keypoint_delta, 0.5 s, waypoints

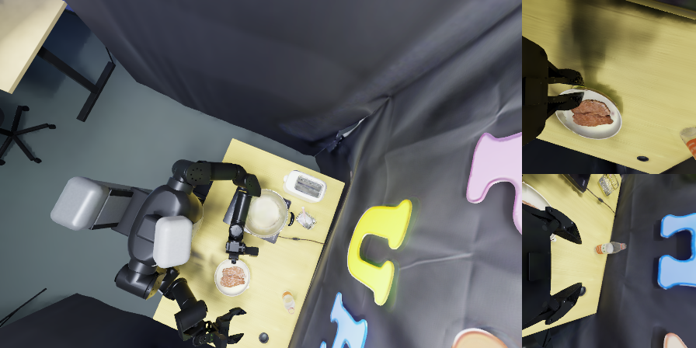R -73 1211 -570, 79 60 -13, -14 -3 -99, 92. L -160 1401 -306, -10 88 -46, -9 -47 -88, 14. Camera 1446, 0 99 15, 100 0 0

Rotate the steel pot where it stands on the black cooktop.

L498494502500498496500502504
